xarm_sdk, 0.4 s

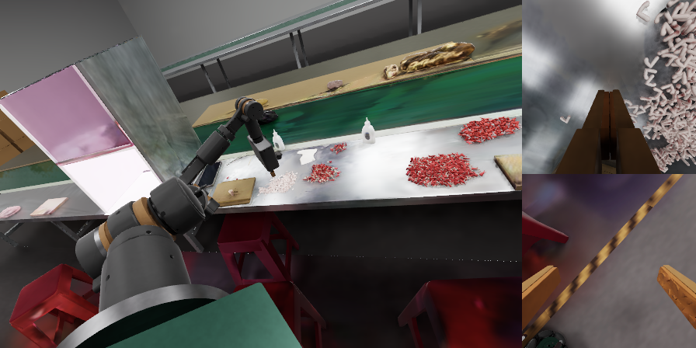R 488 -421 -325, 48 0 -88, -4 -100 -1, 72. L 440 756 13, 1 1 -100, -15 -99 -1, 0. Base. Head 63 49. Camera 207 42 545, 21 80 -56, 82 -46 -34
right.set_servo_cartesian([488.4, -420.8, -325.4, -179.0, -28.5, -2.6])
right.set_gripper_position(849)
left.set_servo_cartesian([439.6, 755.5, 13.4, -179.6, -0.3, -8.5])
left.set_gripper_position(0)
base.move(0.0, 0.0, 0.0)
head.move(62.8, 49.1)

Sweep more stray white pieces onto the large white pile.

right.set_servo_cartesian([488.5, -420.9, -325.4, -179.1, -28.5, -2.6])
left.set_servo_cartesian([436.6, 761.8, 33.6, -180.0, 0.0, -9.1])
head.move(62.6, 49.1)
